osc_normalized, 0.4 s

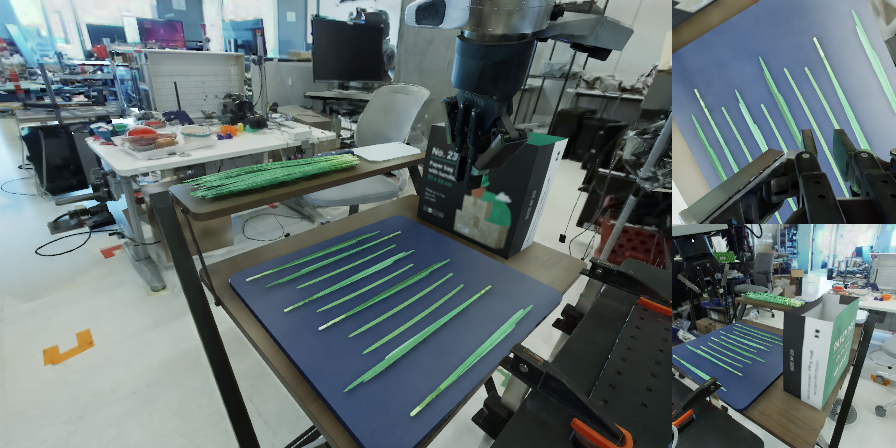R 505 37 223, 8 -23 -97, -90 41 -17, 21. Camera 290 437 361, 68 -57 -46, -62 -78 4

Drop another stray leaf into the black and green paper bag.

[-0.045, 0.150, -0.332, -0.105, 0.148, 0.302, 0.53]
